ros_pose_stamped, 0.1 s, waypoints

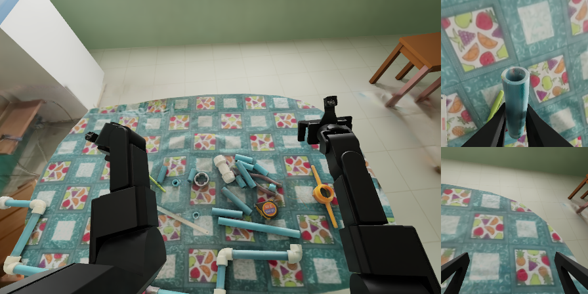R 607 -280 137, 83 -11 -54, -2 -99 16, 99. L 532 337 80, 24 16 -96, 94 -29 19, 21. Base. Camera 219 21 654, 50 2 -86, 0 -100 -3
right_pose: {position: {x: 0.6073, y: -0.2801, z: 0.1367}, orientation: {x: 0.878, y: 0.028, z: 0.472, w: 0.076}}
right_gripper: {position: 0.0994}
left_pose: {position: {x: 0.5317, y: 0.3365, z: 0.0796}, orientation: {x: 0.790, y: 0.595, z: 0.147, w: 0.008}}
left_gripper: {position: 0.0207}
base: {forward: 0.0000, left: 0.0000, turn_left: 0.000}

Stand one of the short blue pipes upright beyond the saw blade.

right_gripper: {position: 0.0992}
left_pose: {position: {x: 0.5328, y: 0.3625, z: 0.0880}, orientation: {x: 0.811, y: 0.530, z: 0.249, w: -0.019}}
left_gripper: {position: 0.0000}
base: {forward: -0.0005, left: 0.0003, turn_left: 0.000}
